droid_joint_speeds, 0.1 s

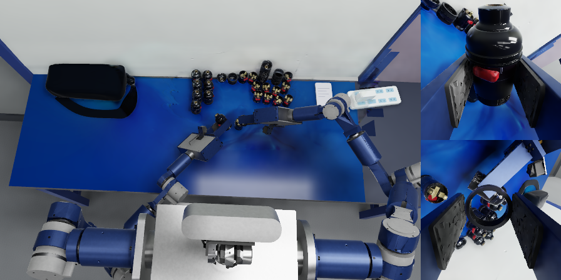R joints -53 61 49 -93 79 68 -155, 438 -77 166, 12 74 -66, -23 67 71, 39. L joints -69 -102 132 -97 18 9 -44, 449 -1 94, 76 -63 -19, -31 -60 73, 35. Camera 1 37 1297, 30 0 -95, 5 -100 1

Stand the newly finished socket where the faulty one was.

[0.01, 0.02, 0.00, 0.04, 0.00, 0.00, -0.02, 1.00, 0.02, -0.07, -0.03, -0.03, -0.17, 0.05, -0.19, 1.00]
